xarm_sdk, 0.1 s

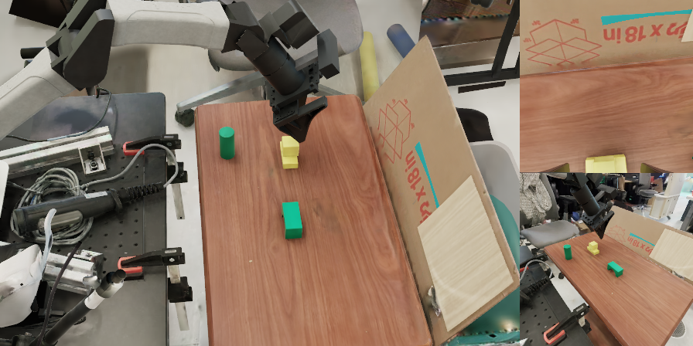R 584 138 94, 58 -3 -82, -8 -100 -2, 74. Camera 452 -809 1009, 4 67 -74, 100 -6 0
arm.set_servo_cartesian([584.5, 137.8, 93.6, -178.7, -35.3, -5.1])
arm.set_gripper_position(846)

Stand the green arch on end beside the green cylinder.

arm.set_servo_cartesian([573.2, 121.7, 108.4, -181.7, -36.5, -17.8])
arm.set_gripper_position(848)
